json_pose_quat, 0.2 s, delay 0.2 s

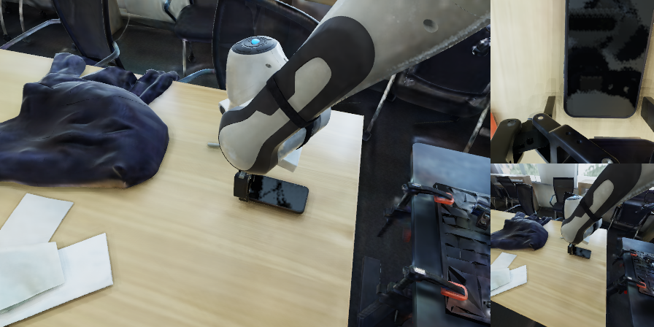R 564 -21 12, 1 0 -100, 0 100 0, 88. Camera 444 392 578, 20 -63 -75, -95 -30 0
{"arm": {"position": [0.564, -0.021, 0.012], "rotation": [0.003, 0.001, 1.000, -0.001], "gripper": 0.088}}

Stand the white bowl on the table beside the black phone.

{"arm": {"position": [0.599, -0.053, 0.076], "rotation": [-0.047, 0.097, 0.992, -0.059], "gripper": 0.046}}
